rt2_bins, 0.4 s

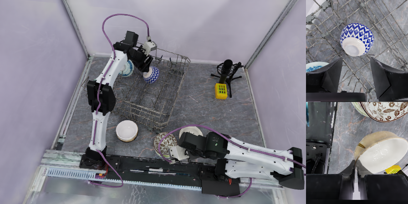R 87 -158 128, 22 17 -96, 90 35 27, 5. L 522 124 183, 41 -54 -73, -80 -60 0, 61. Camera -161 27 940, 51 4 -86, 9 -100 1

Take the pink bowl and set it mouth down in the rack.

0 142 161 179 215 153 110 255 79 138 188 84 98 116 73
